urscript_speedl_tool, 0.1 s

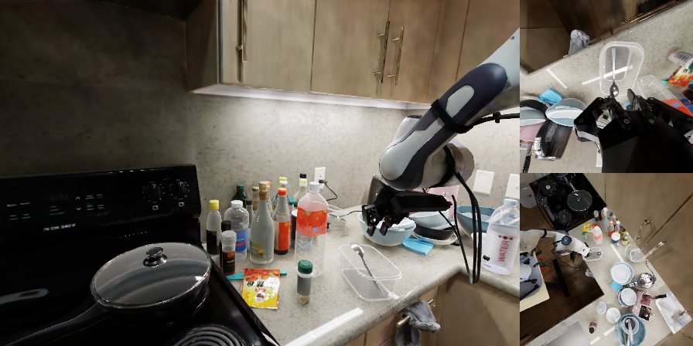R 351 309 691, -6 95 31, -98 0 -18, 37. Camera 490, 0 20 98, 100 -2 0

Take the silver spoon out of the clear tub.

speedl(in_tool([0.024, -0.001, 0.060, -0.01, -0.03, -0.04]), a=5)
rq_move(147)
